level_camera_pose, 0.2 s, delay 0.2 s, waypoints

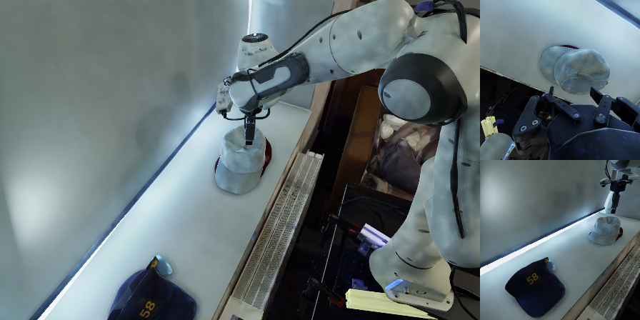R 30 723 762, -3 100 0, 3 0 100, 87. Camera 905, 0 75 67, 100 0 0
R508681441497600500503500600087

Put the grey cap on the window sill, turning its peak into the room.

R505680442500600499503501600087
